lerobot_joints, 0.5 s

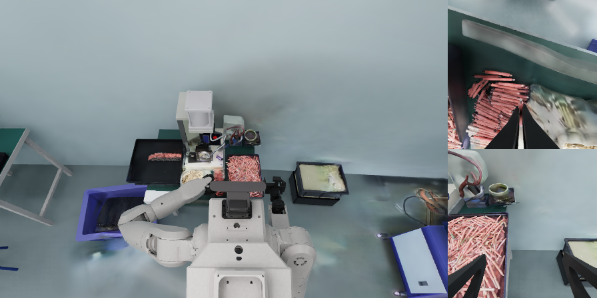R joints 30 -3 -3 126 -5 -26 -1, 449 -247 164, 94 -1 -35, -2 -100 -2, 89. L joints 24 46 -59 -116 -53 -16 81, 404 116 73, 12 -5 -99, -26 96 -8, 4. Camera -141 37 1480, 52 1 -85, 1 -100 0
{"right_j1.pos": 30.2, "right_j2.pos": -3.3, "right_j3.pos": -2.7, "right_j4.pos": 126.1, "right_j5.pos": -5.3, "right_j6.pos": -26.2, "right_j7.pos": -0.8, "right_grip.pos": 99, "left_j1.pos": 24.0, "left_j2.pos": 46.3, "left_j3.pos": -58.6, "left_j4.pos": -116.0, "left_j5.pos": -53.4, "left_j6.pos": -15.8, "left_j7.pos": 81.1, "left_grip.pos": 4}

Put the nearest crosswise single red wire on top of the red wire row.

{"right_j1.pos": 30.2, "right_j2.pos": -3.3, "right_j3.pos": -2.7, "right_j4.pos": 126.1, "right_j5.pos": -5.3, "right_j6.pos": -26.2, "right_j7.pos": -0.8, "right_grip.pos": 99, "left_j1.pos": 24.5, "left_j2.pos": 42.9, "left_j3.pos": -54.3, "left_j4.pos": -113.4, "left_j5.pos": -52.4, "left_j6.pos": 0.5, "left_j7.pos": 79.9, "left_grip.pos": 0}
